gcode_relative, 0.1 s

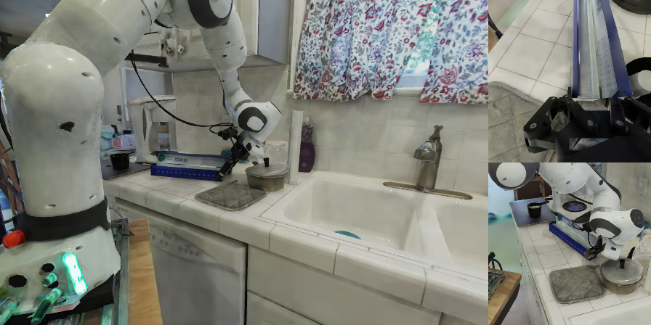R 413 -426 18, 37 48 -80, 79 -61 0, 58. Camera -483 -111 306, 88 -41 -24, -42 -91 2

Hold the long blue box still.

G91 G1 X0.0 Y0.0 Z0.0 A0.0 B0.0 C0.0 S42.2
